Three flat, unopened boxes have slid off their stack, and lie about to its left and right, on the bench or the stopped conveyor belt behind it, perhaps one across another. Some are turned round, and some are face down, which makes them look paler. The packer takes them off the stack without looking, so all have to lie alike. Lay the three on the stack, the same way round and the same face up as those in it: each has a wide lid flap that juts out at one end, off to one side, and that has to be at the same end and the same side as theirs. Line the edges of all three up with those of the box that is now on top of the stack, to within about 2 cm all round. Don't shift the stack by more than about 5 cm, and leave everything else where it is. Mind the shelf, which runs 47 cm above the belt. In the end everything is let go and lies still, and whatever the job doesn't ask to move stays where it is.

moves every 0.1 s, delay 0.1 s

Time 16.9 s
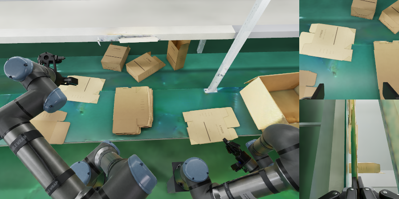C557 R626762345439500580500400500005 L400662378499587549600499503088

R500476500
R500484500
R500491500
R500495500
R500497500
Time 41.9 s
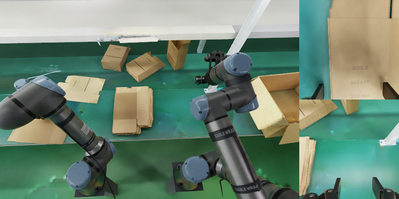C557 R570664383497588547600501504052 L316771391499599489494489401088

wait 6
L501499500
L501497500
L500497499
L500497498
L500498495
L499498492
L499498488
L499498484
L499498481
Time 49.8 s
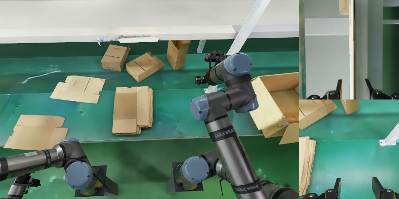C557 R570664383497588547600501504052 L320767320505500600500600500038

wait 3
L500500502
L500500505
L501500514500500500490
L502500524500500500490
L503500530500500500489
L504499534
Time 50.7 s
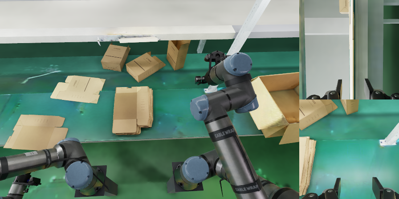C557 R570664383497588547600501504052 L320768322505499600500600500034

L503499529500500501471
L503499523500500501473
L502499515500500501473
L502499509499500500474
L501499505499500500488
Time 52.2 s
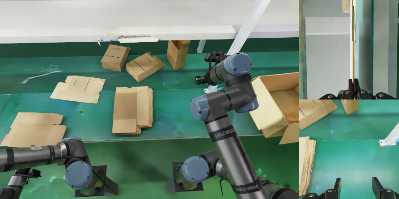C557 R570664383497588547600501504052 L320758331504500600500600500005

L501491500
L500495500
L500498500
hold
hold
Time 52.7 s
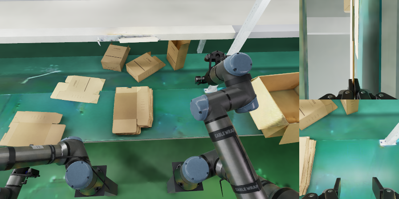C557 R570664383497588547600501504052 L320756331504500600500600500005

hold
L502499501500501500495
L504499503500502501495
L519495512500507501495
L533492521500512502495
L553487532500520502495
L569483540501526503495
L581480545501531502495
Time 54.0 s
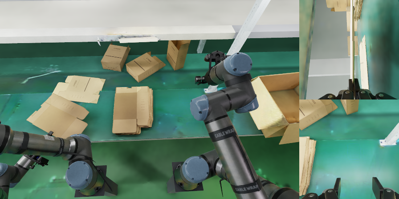C557 R570664383497588547600501504052 L352748351547500588498600501005

L595482547497538497495
L595483546497537497495
L596485545497536497495
L597487544497534498495
L599490543498532499495
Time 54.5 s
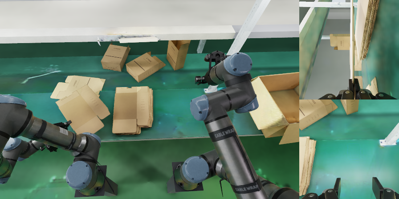C557 R570664383497588547600501504052 L380743366577500564501600499005

L600492542499531500495
L601496541500529500495
L601498540501529501495
L602502539502528501495
L603505537502528500495
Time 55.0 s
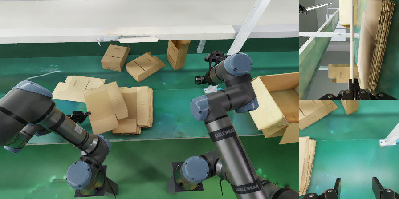C557 R570664383497588547600501504052 L409740380593500536501600498005

L599508533502526500495
L594511529502524501495
L575517521501519502495
L557521515501514503495
L536524509500509504495
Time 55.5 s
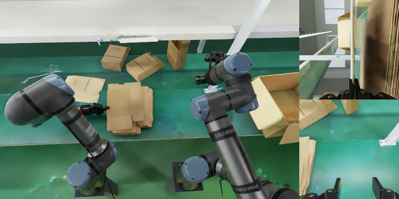C557 R570664383497588547600501504052 L437743390599501511499600500005

L521525505500505504495
L511520502500503503495
L505515501
L502510500
L501506500
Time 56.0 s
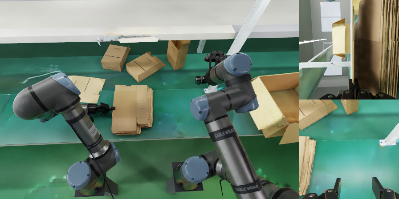C557 R570664383497588547600501504052 L444749392600504504496600500005

L501504500
L501502500
hold
hold
hold
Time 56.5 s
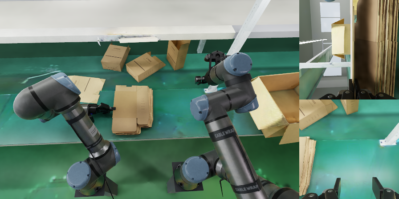C557 R570664383497588547600501504052 L444750392600504504496600500005

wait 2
L499500500500500502514
L499500500500500504513
L499501500500500509517
L499501501500500514517
L499501501500500518512
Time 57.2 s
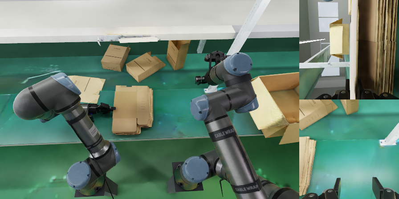C557 R570664383497588547600501504052 L444750392600508504492600500016

L499501501500500521508
L497501502500500522505
L494501502500500522505
L484500501500500517500
L474500501500500512500
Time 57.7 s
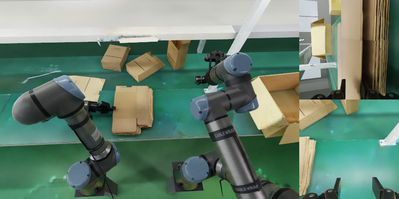C557 R570664383497588547600501504052 L443751393596528504472596499026

L466491500500500507500
L460482500500499504500
L465477501
L471475500
L481481500
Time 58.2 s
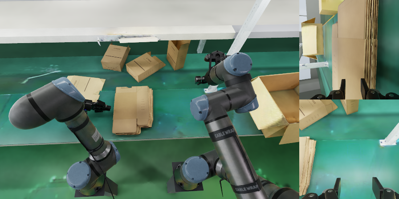C557 R570664383497588547600501504052 L435748392593536504464593498027

L488487500
L493492500
L496495500
L498497500
L498498500
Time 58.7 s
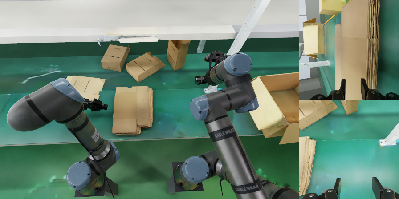C557 R570664383497588547600501504052 L431744392593536504464593498027

hold
hold
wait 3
L499501502499500501500
L498501504
L486503518493498507508
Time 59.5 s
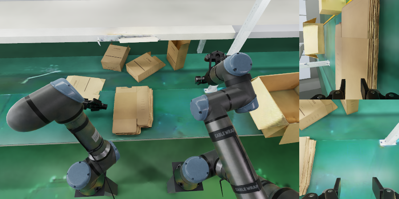C557 R570664383497588547600501504052 L430743392593536505464593498027

L476504530488496513508
L461506549481492520520
L449507564475488526520
L442509576471485531524
L438511583467482534523
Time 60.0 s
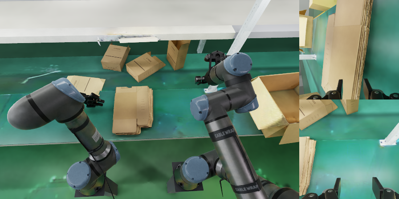C557 R570664383497588547600501504052 L421745402587550503451586483040

L436513587466479536525
L436515590465475537522
L435516591466471538525
L435516591468467539523
L434516591472463540520
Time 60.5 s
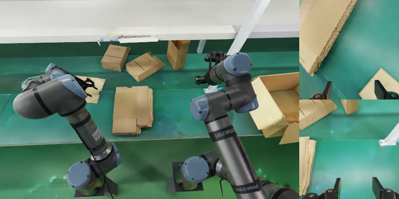C557 R570664383497588547600501504052 L399749430560580495434546440070

L433515591475460541518
L432514590480457542510
L432514590483455543507
L436515585489457542500
L440516580493459540500
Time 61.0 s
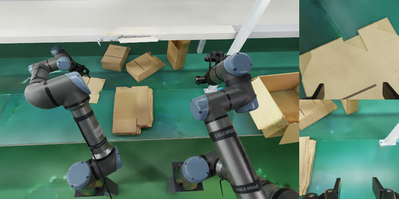C557 R570664383497588547600501504052 L380753453529595491453505412088

L454523563496468532500
L466530548498476524500
L480535530499485515500
L489537518500492509500
L495531509500496505500
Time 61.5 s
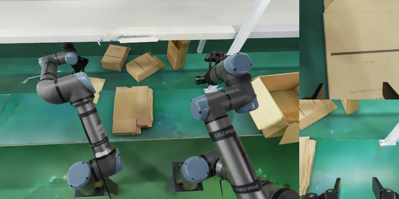C557 R570664383497588547600501504052 L366760471501599490484490402088

L499523504
L500515502
L502510500
L502507500
L502505499
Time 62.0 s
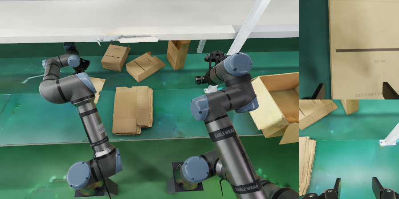C557 R570664383497588547600501504052 L364766472498599490487490401088

L502504499
L502504499
L501503500
hold
hold
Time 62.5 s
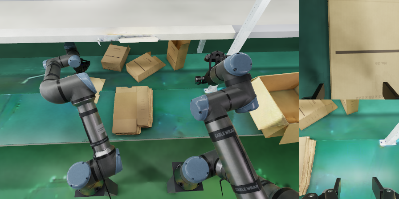C557 R570664383497588547600501504052 L365767472498599489487489401088

hold
hold
L500498500
L500498500
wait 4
L499503500
L499508500
L499509500
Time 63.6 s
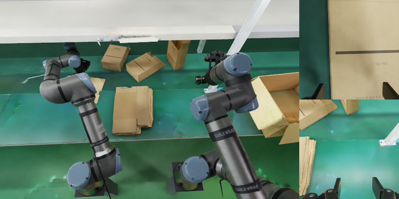C557 R570664383497588547600501504052 L365767472498599490487489401088

L499510500
L500509500
L500508499
L500506499
L500505499
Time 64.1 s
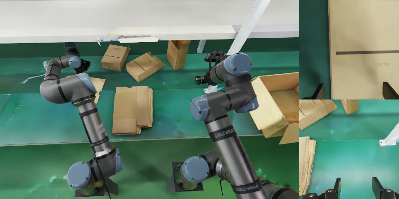C557 R570664383497588547600501504052 L365768472498599490487490401088

L499504499
L499504500
L499504500
L499503500
hold
hold
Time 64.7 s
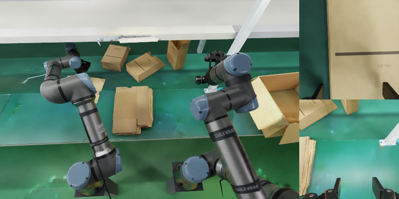C557 R570664383497588547600501504052 L365770472498599489487489401088

hold
hold
hold
hold
L501500500
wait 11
L499500500
hold
hold
hold
hold
hold
L500501500
L500502500
hold
hold
hold
hold
hold
hold
hold
hold
hold
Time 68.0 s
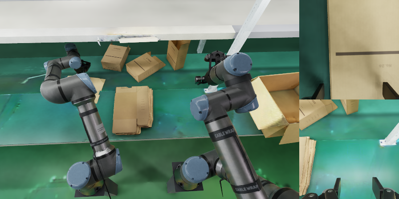C557 R570664383497588547600501504052 L365770472498599490487489401088

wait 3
L500497500
L500495500
L500494500
L500493500
L500493501
L499493501
L499494501
L499495501
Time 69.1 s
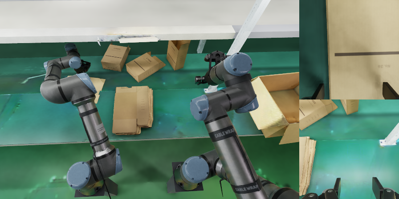C557 R570664383497588547600501504052 L365770472498599489487489401088

L499495501
L500496501
L500497501
L500498501
hold
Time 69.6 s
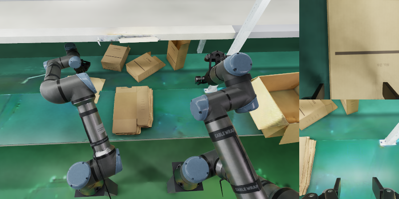C557 R570664383497588547600501504052 L365769472498599489487489401088

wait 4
L500502500
L500504500
L500505500
L500506500
L500506500
L500506499
L500505499
L501505499
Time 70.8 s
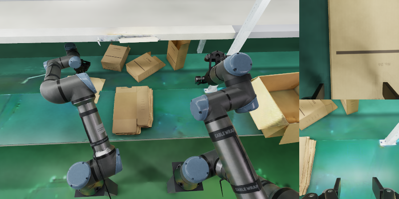C557 R570664383497588547600501504052 L365769473498599490487490401088

L501504499
L501504499
L501503499
L500502499
hold
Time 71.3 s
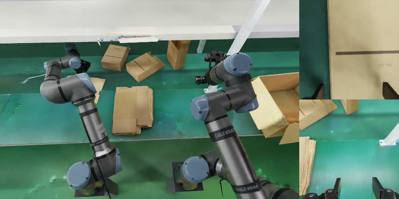C557 R570664383497588547600501504052 L365770472498599490487489401088

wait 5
L500499499
L500499497
L499499495
L498499492
L498498490
L497498487
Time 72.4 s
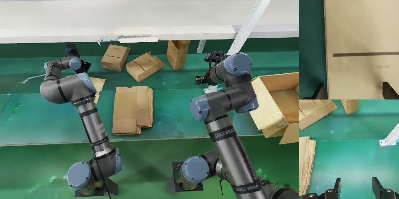C557 R570664383497588547600501504052 L365771471498599489487489401088

L497498485
L496498484
L496498483
L496498482
L496498482
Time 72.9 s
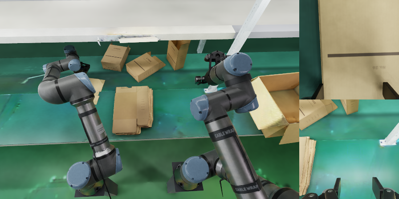C557 R570664383497588547600501504052 L364771467498599489487489401088

L496498482
L496498482
L496498482
L496498482
L496498481
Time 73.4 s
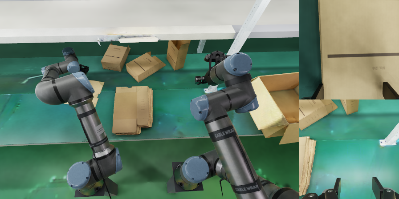C557 R570664383497588547600501504052 L364771461498599489487489401088

L496498481
L496498481
L496498482
L496498482
L496498482
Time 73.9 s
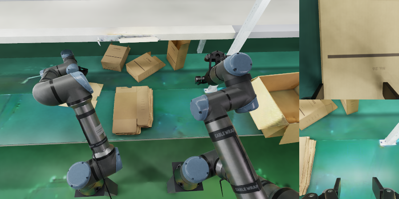C557 R570664383497588547600501504052 L363770456498599489487489401088

L496498482
L496498481
L496498482
L496498481
L496498482
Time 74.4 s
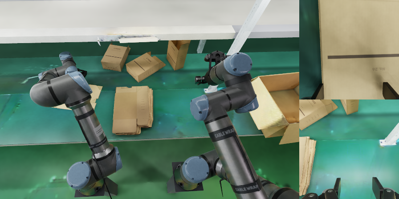C557 R570664383497588547600501504052 L362770450498599489487489401088

L496498482
L496498482
L496498482
L496498483
L497498484
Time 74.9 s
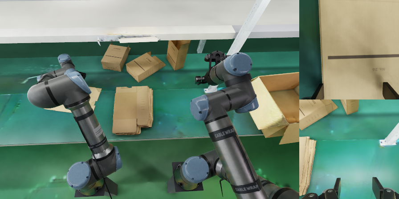C557 R570664383497588547600501504052 L361770445498599489487489401088

L497498486
L497498488
L498498491
L498498493
L498499496
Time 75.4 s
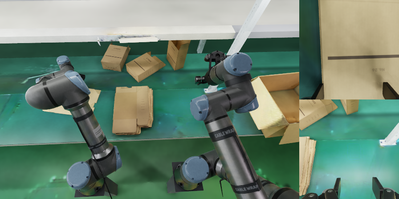C557 R570664383497588547600501504052 L361770441498599489487489401088

L499499498
L499499499
hold
L499498500
hold
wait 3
